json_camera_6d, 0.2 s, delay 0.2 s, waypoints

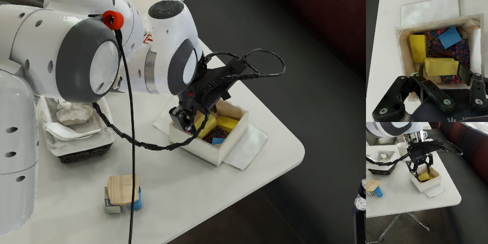R 45 -5 1436, 22 60 77, -64 68 -35, 70. Camera 1163, 0 -63 -78
{"arm": {"position": [0.045, -0.005, 1.436], "rotation": [0.734, 0.413, -0.540, -0.642, 0.681, -0.351], "gripper": 0.070}}

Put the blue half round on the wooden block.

{"arm": {"position": [0.044, -0.005, 1.436], "rotation": [0.734, 0.419, -0.534, -0.644, 0.680, -0.351], "gripper": 0.070}}
